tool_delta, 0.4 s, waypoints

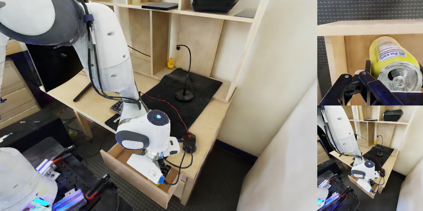R -12 679 355, -4 100 1, -82 -3 57, 65. Camera 631, 0 63 77, 100 -1 0

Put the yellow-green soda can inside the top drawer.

R499491515504498499499
